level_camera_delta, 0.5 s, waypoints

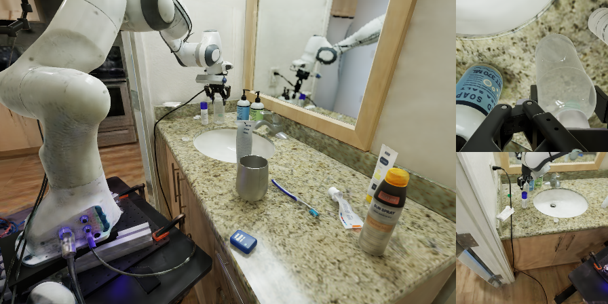R -43 283 1194, 11 97 22, -92 1 40, 60. Camera 392, 1 43 90, 100 -2 0

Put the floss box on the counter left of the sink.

R499502499502500499517
